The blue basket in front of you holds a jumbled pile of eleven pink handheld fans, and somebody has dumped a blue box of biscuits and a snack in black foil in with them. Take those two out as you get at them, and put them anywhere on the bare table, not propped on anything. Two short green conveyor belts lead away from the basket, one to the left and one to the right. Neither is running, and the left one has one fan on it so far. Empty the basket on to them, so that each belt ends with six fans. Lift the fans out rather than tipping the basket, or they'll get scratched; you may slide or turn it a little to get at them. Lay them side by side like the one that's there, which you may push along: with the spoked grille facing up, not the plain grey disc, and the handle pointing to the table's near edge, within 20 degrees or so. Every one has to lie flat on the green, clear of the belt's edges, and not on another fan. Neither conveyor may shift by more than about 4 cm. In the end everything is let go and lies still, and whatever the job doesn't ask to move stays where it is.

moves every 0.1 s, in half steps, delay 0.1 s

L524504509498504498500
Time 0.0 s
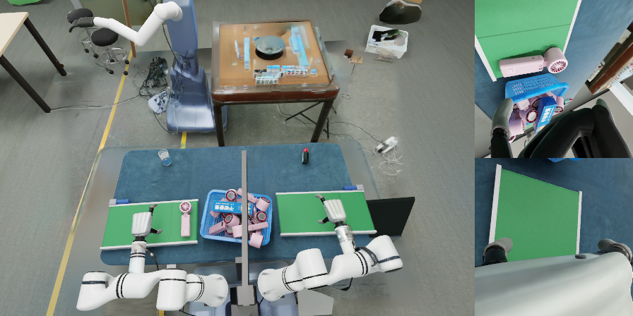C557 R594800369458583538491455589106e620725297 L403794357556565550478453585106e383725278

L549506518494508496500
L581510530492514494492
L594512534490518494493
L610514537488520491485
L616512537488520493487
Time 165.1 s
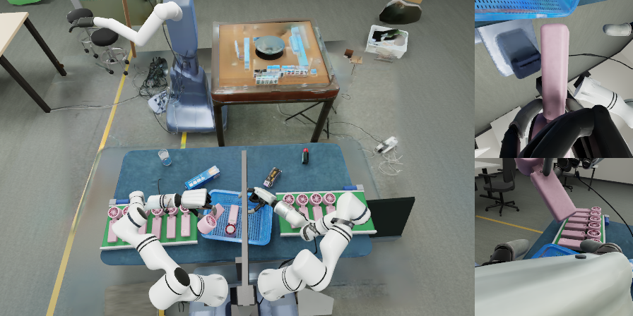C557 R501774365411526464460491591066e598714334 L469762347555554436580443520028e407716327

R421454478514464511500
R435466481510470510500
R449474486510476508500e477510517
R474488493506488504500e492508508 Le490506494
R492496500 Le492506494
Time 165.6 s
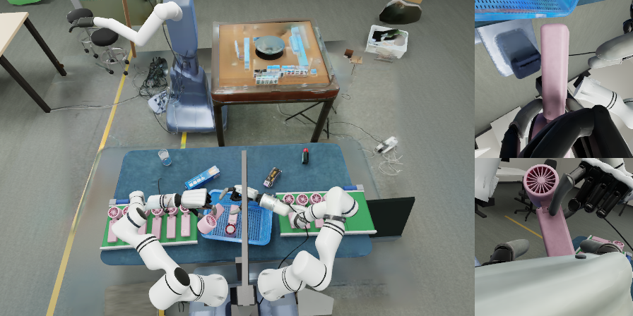C557 R484765360421522443439479577066e591714340 L469762347555554436580443520028e407716326

hold
hold
hold
hold
hold
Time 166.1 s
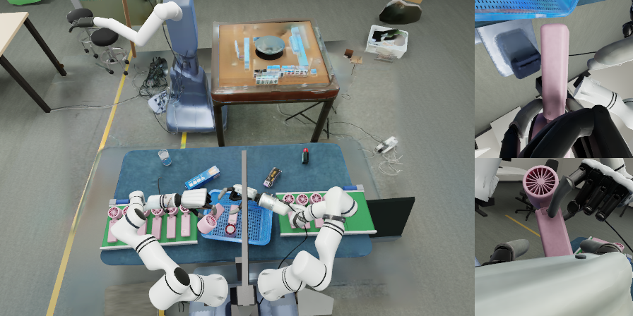C557 R484764360421522443439479576066e590715340 L469762347555554436580443520028e406717326

hold
hold
R486506491
R473512483
R469512477
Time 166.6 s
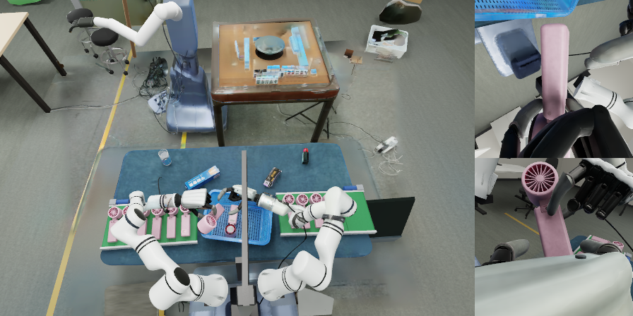C557 R482766359421523443439478576066e590716340 L469762347555554436580443520028e406717326

R473508479
R479506483
R483504487
R488502491
R488500493
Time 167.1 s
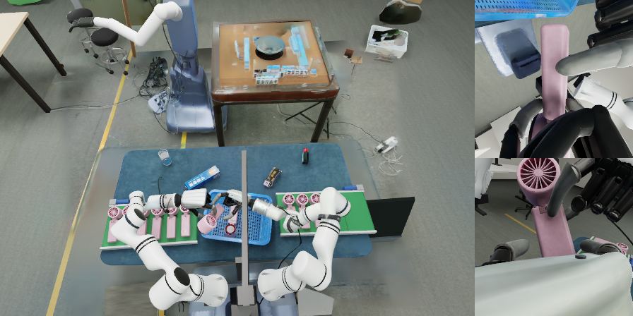C557 R477768355421523443439479576066e587720342 L469762347555554436580443520028e406717326

R488500491
R486502491
R486502491
R490500494
R496498496498500500460
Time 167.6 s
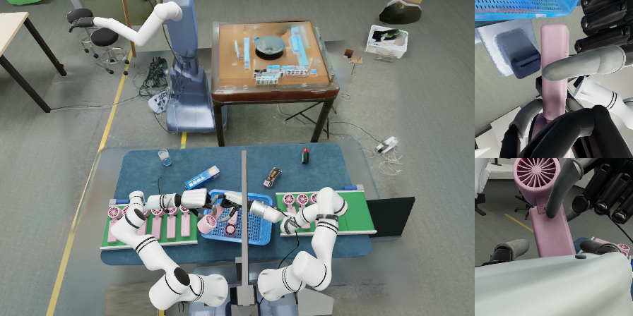C557 R474769354421523443439479576066e585722343 L469762347555554436580443520028e406717326

R498498500498500500460
R500498500500500500460
R500498500500500500460
R500498500500500500460
R500498500500500500460
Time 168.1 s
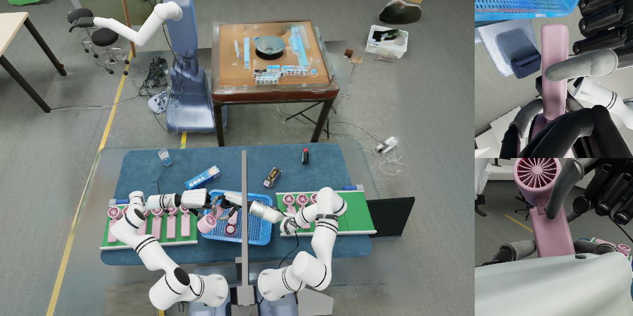C557 R474769353421522443439479576046e585722343 L469762347555554436580443521029e406717326

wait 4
L500500500500500500531
L500500500500500500531
L500500500500500500522
L500500500500500500506
hold
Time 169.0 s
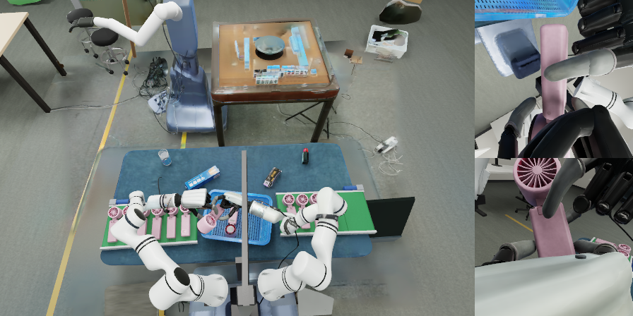C557 R474769353421523443439480576046e585722343 L469762347555554436580443520047e406717326

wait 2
L486484505
L474470509
L471474517508500502500
L477488519512500505500
R528508507498510498490 L487496511508498504500
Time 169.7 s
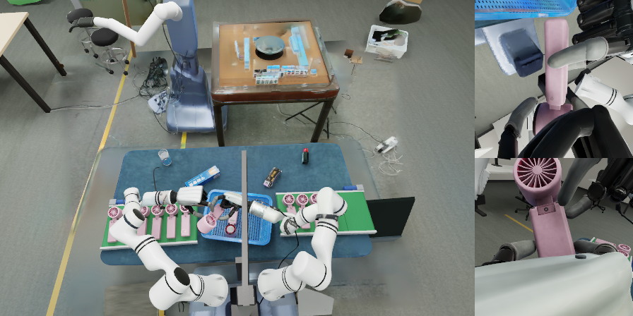C557 R474769353421523443439479576046e586722343 L464758350554556437581444518047e405716325

R553516513496518496490 L498498502
R587530522492528494490
R605536525490534494490 Le490506492
R617544531488540491490 L509532512514500509505e496508498
R621546532488540491490 L519562523527500515505
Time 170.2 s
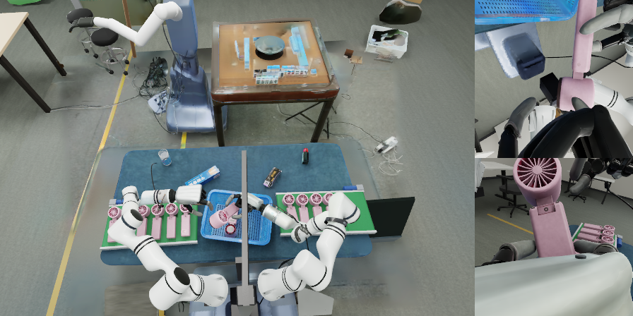C557 R492774358412524459455485588046e596723336 L464759351553560440582445516048e405715324

R620550536486542491490 L537590526533500522510
R618554536486544489490 L545606526537500524510
R616554535486546491490 L545614524537502526513
R616556537486546491490 L545614526539502526511
R616556535486546491490 L545614526541502526511
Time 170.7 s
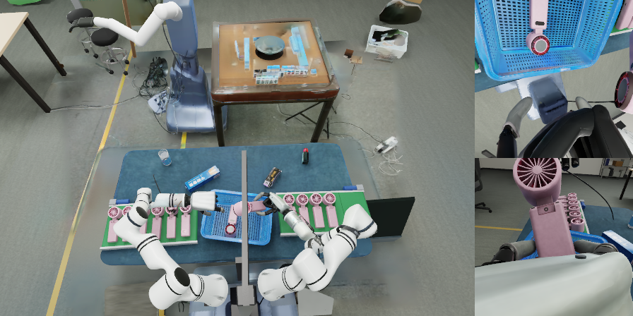C557 R522787368404529493492497600046e608725325 L473783358538586466591459499059e409717328

R617554533486546491490 L545614524541502526508
R621548532486548489490 L545610522539502526505
R621542530486548489490 L543606522537502526500
R621532526488548491490 L539594520535502524500
R623526520490548490490 L535584518531502521500
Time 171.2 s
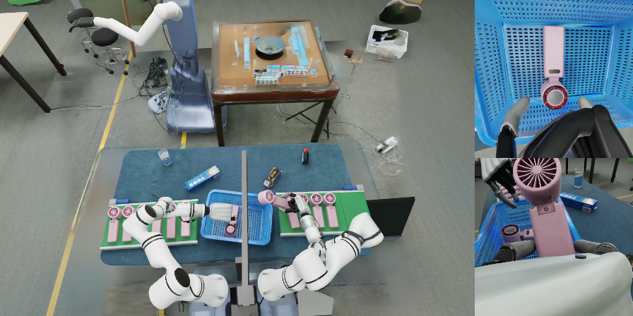C557 R552799377412538529534507594046e612728318 L484812365516599502598485486065e413722331

R627518514492548490490 L527564515523502517500
R628514510492548490490 L522548511517500513500
R630510504492548490490 L514522507510500506500
R630504500492548492490 L508506500
R630502496492548492490 L504498504
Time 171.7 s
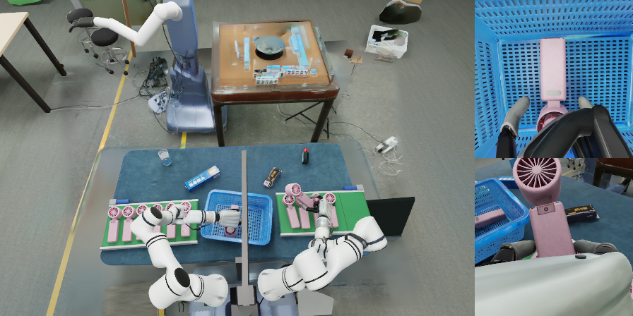C557 R585803379435548559571509570046e614727315 L488825367504598518598499482065e416729332

R631502492492548492490e509492484 L504496504
R629508488490550492490e504496490 L504496504
R627514486488552493490
R611526485484552495490
R601532487482552495490
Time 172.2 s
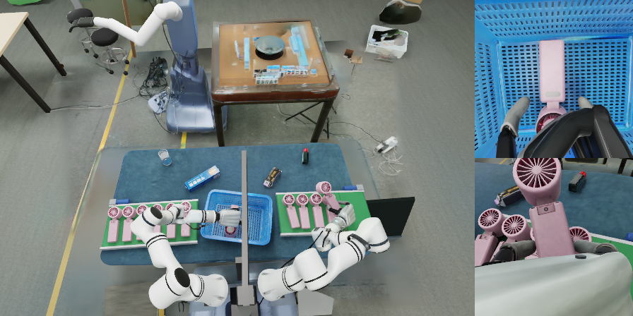C557 R618806376470559575595508531046e614726314 L489824368504598519598499483065e416729332

R579544488480548499490
R565548489480546499490
R546554492480538501490
R536554494482534501490
R524554497486524499490
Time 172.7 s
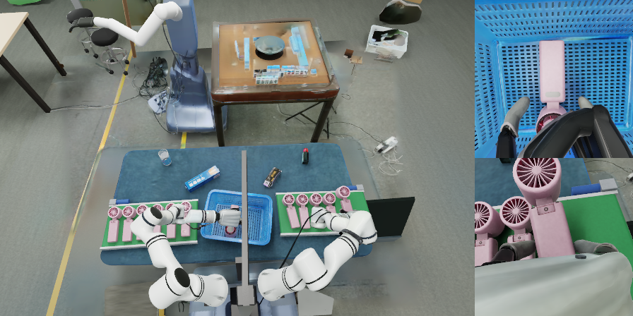C557 R636818372501574568599508490046e609731322 L489824368504598519598499483065e416729332

R514554499490516500490
R506552498496508502490
R504548498
R502536498
R502526496
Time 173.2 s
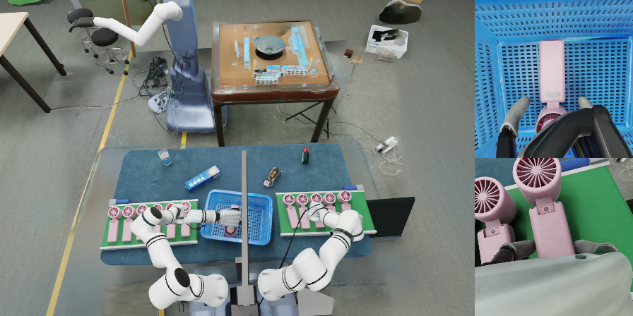C557 R638830372507577563597508479046e603740326 L489824368504598519598499483065e416729332

R504514498498500498522
R504506498498500498522
R502502498498500500519
R500502498500500500506
hold
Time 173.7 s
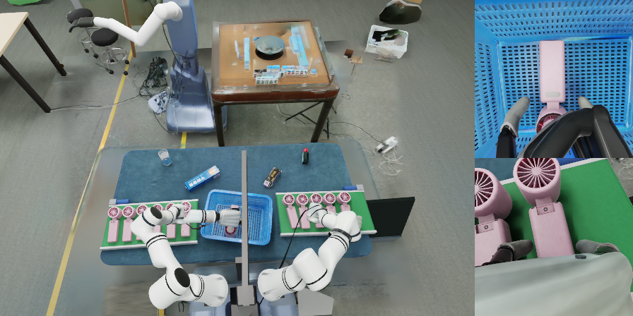C557 R639832372508577563597508479056e602743326 L489824368504598519598499483065e416729332

hold
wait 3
R500486496
R500472492
R504456490
R500452490
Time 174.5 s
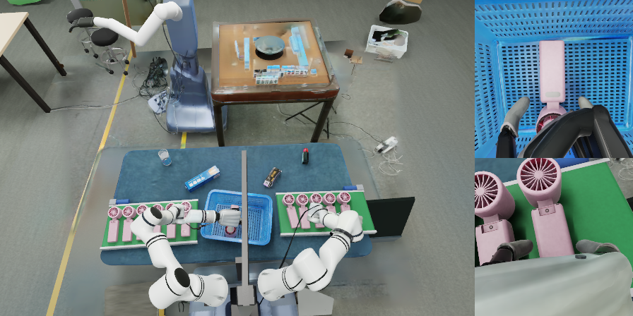C557 R638829371507577563598508479056e604740326 L489824368504598519598499483065e416729332

R500454490
R502458490
R502476494
R502490498
hold
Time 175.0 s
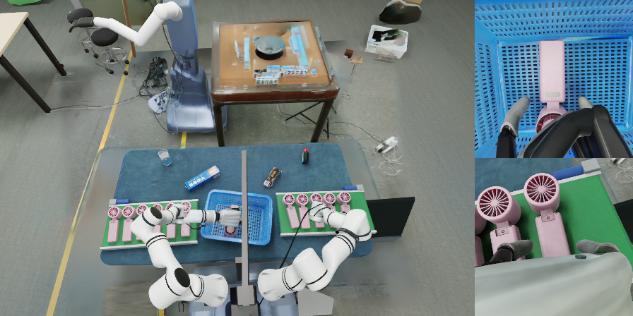C557 R639820369508577563598507479056e607733324 L489824368504598519598499483065e416729332

hold
hold
L500524500
L498546500
L498550494
L500542494
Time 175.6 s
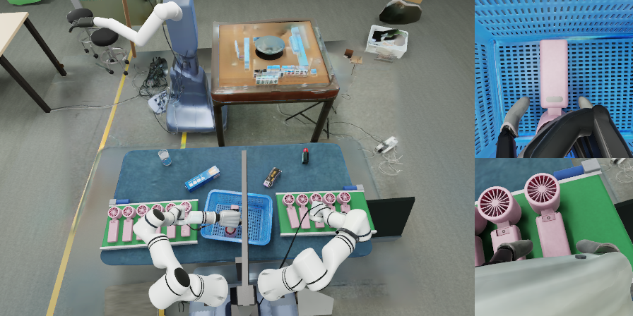C557 R638820369508577563597508479056e607733324 L488830369504598519599500483065e418734332

L502534494
L502532494
L502526496
L502524496
L502512496500500498460
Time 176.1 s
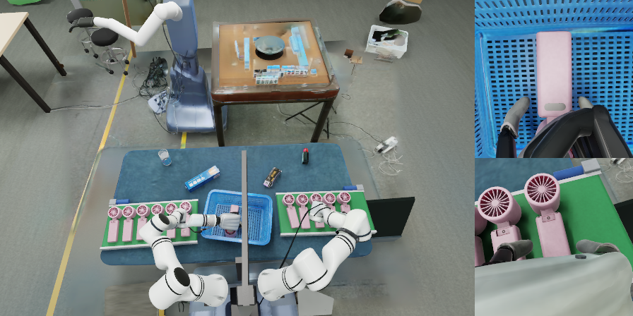C557 R638820368508577563597508479056e607733324 L488838368504598519599499483065e420742331

L502504496500500500460
L502500500500500500460
L502498500500500500461
L500498500500500500461
L500500498500500500461
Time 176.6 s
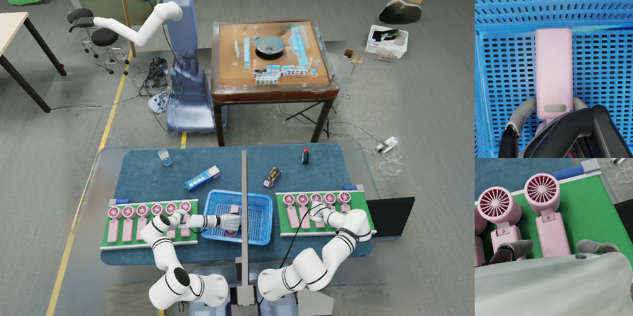C557 R638820368508577563597508479056e607733324 L488839368504598519599499483045e420743330

L500480500
L502460500
L502436504
L500426506
L498432508
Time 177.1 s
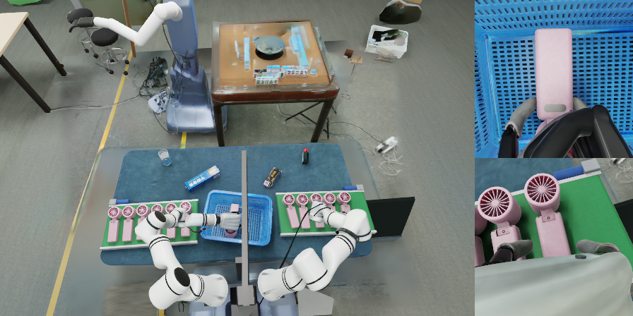C557 R638820368508577563597508479056e607733324 L489831367504598518599499483045e418736331

L498444508
L500470504
L502488504
hold
hold
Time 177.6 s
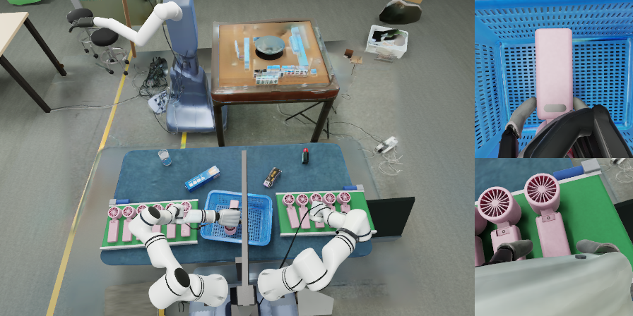C557 R638820368508577563597508479056e607733324 L488822368504598519599499483045e415727332

hold
R486496507506488500509 L516482501490496492490
R471490513512476501509 L532468500481490485490
R449484512520464499509 L552452504473486477490
R437480513526456499506 L562444505465482470490
R420474506528452497500 L572440509462480466490
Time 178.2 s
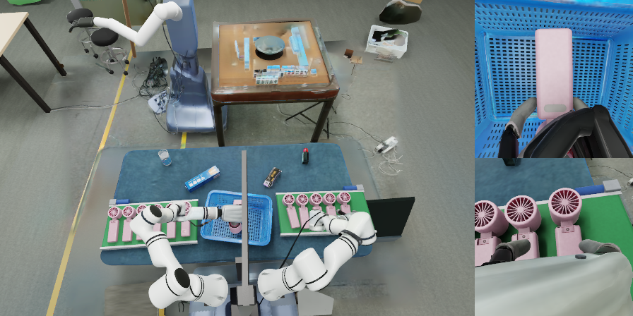C557 R631817372495568573600509498063e610733320 L496815368515599503599485493045e417726333

R412466502530452495500 L574442511458480466490
R396460497532452496500 L573446517458480466490
R390456493534454494500 L573448521460480466490
R386454495536454496500 L573452521457480468490
R384454497536454496500 L573452523458480466490
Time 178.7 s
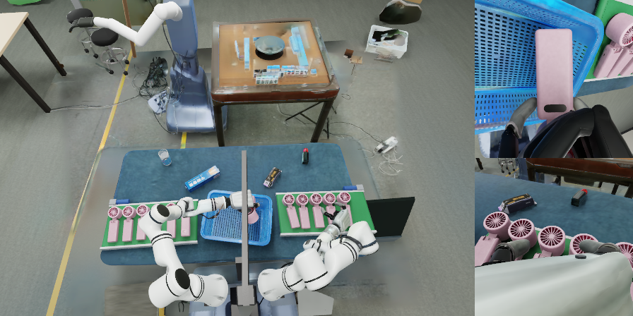C557 R607805374464543583591498541064e611740314 L514801371545584471589460523045e423731335

R386458503536454498500e489550477 L573454527458480466490
R389462509538454498500e491546476 L571454527456480466490
R393470511536456498500 L569450527457482468490
R393476515534456498500 L565450525459484468490
R397480515532460496500 L559452523463486470490
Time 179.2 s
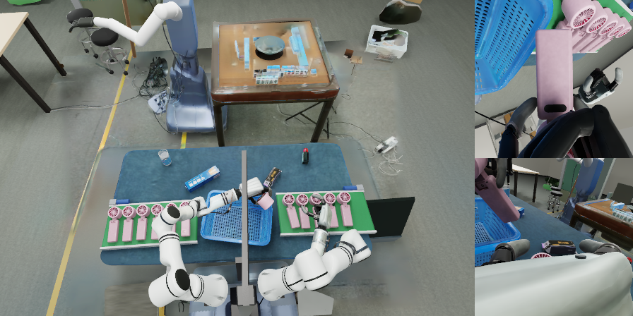C557 R579794376433517572569477569064e608752311 L532789378573551454568452555045e432738336

R401484513532462496500e476540493 L553456521465488472490
R418488508524472495500e483534485 L541464518471490479490
R440492507518480495500 L531472515479492483490
R468494504510490498500 L518486509488496491490
R488500501 L506496502
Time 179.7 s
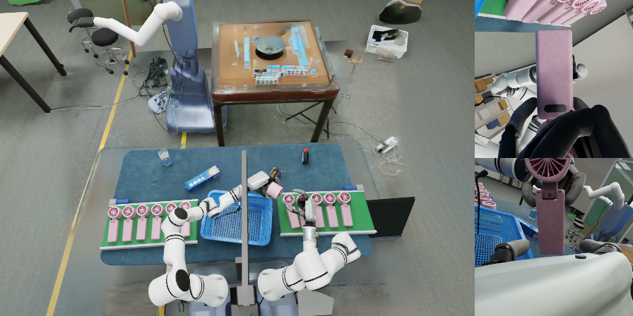C557 R559790379417505556549459577064e602759311 L542780383584524452554456572045e438742336

hold
hold
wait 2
R484504509502504502500
R471508521502508504500
R465508522502506506500
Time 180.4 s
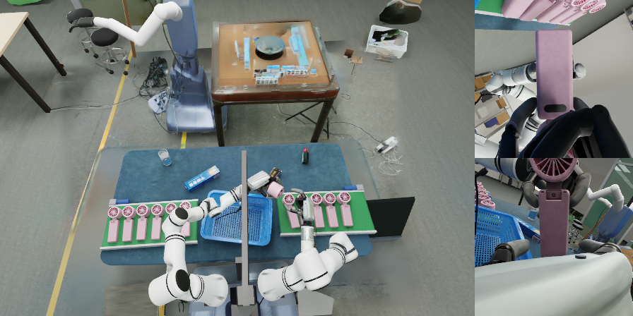C557 R557791380418504557550458575064e600761312 L543779383585523452553456572045e439742336

R471508521
R477506517500504502500e486518491
R483504513e491518486
R490502508
R492504508
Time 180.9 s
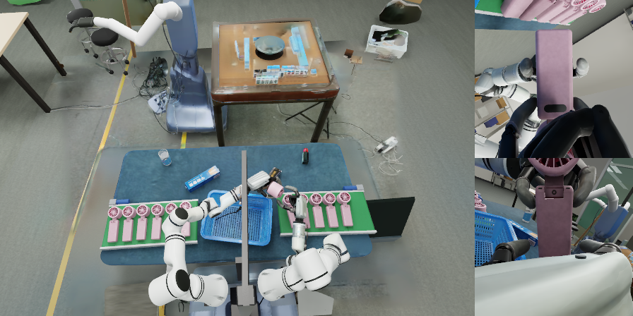C557 R551792385420502560554459573064e595766312 L543779383585523452553456572045e439742336

R490504510
R488504509
R488502509
R490502508
R494500504500500500460
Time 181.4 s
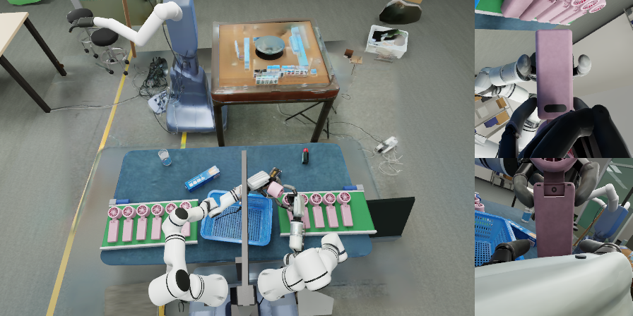C557 R549792387420501560554459573064e593767312 L543779383585523452553456572045e439742336

R498502502500500500460
R500500500500500500460
R500500500500500500461
R498502500500500500461
R498502500500500500461
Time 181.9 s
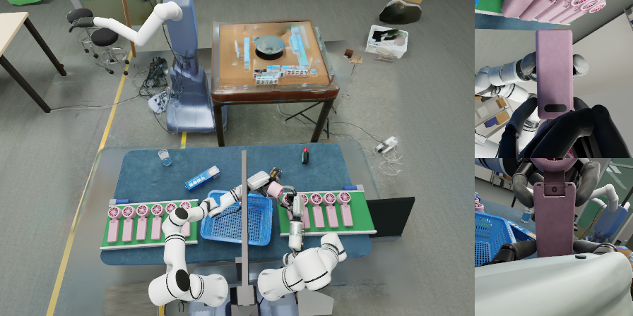C557 R548792387420501560554459573044e593768312 L543779383585523452553456572045e439742336

hold
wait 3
L500500500500500500532
L500500500500500500532
L500500500500500500525
R502496500 L500504498500500502506
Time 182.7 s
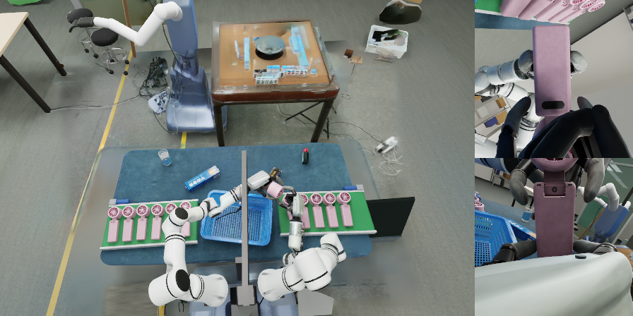C557 R548793387420502560554459573044e592768312 L543779383585522452553456572063e438742336

R502496500 L500504498
L500504500
hold
L481502513
L463502524
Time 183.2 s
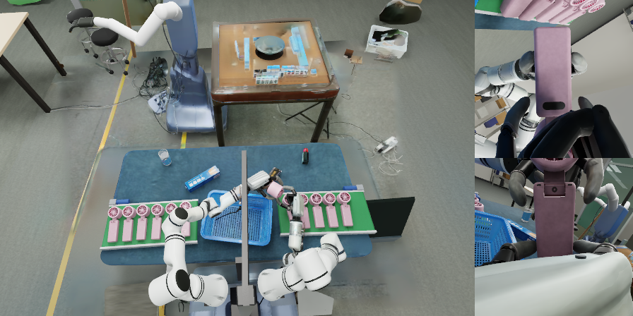C557 R548793387420502560554459573044e593768312 L542779383585522451553457573065e437742336

L439508527504498500500
L427516517504496502500
R528506497492508498490 L412532492504492504500
R558514495484516495490 L405540472506488502500
R596526493474526493490 L398548451504482504500
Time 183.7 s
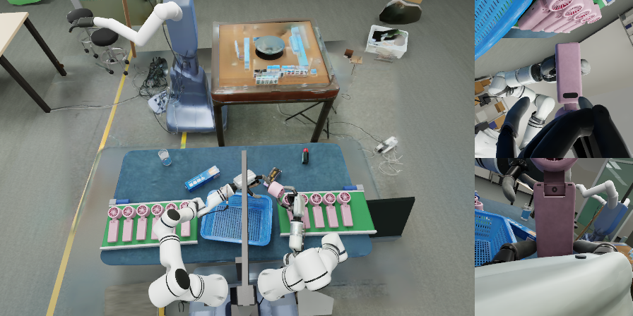C557 R551793387422505562556461573044e595766312 L525784386586525456550455574065e428742333

R615532491468532491490 L397548443504478504500
R627538490462536490490 L393544439500476506517
R629542490460536492490e547458470 L391544437500474508517
R627544488458536492490e543456476 L393538435502472510532
R627546488456538492490 L395536431501470512526
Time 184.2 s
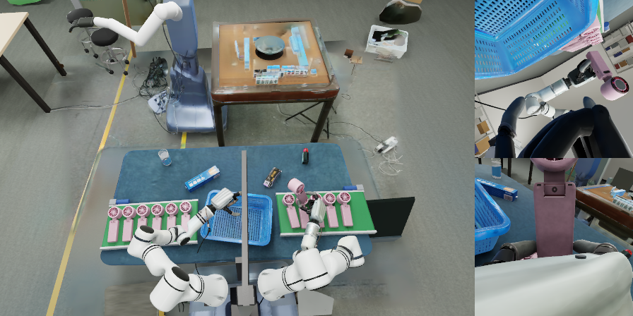C557 R584805384447537576575478562044e607756307 L496797368591535478537455581090e404746316

R625540486456536492490 L405530431499470512513
R627536484458536492490 L411528434497470512500
R631524482462536492490 L428518447498476510500
R629518482466536492490 L444514459500480508500
R633508480468534493490 L473504479500490504500
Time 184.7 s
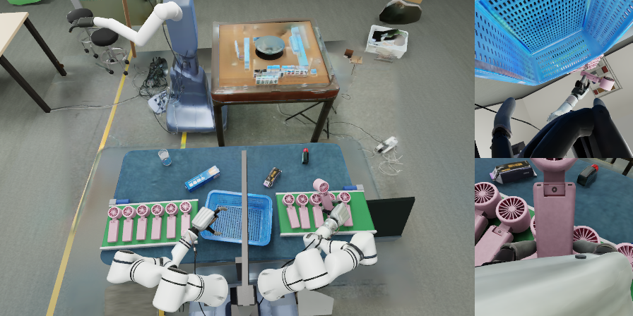C557 R614814379473566570590491543044e613744307 L477803355590544497523459588100e393747298

R633504478468534495490 L492500492
R633500476466534494490
R627502476464534496490
R609508477462532498490
R593514480460530500490
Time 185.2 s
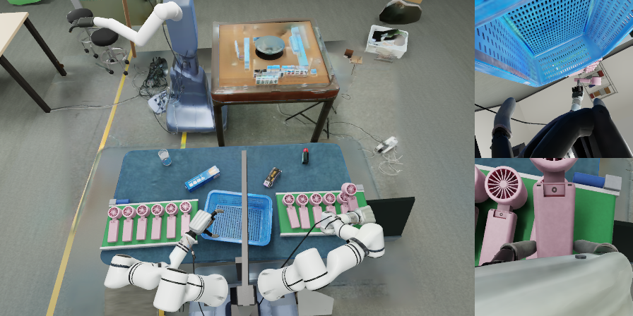C557 R646817371496588547598496518044e614733312 L475803353589545500521459589100e391747294

R559522489464522502490
R536528492468516502490
R514540495474510503490
R506546496482508501490
R500550498490504502490
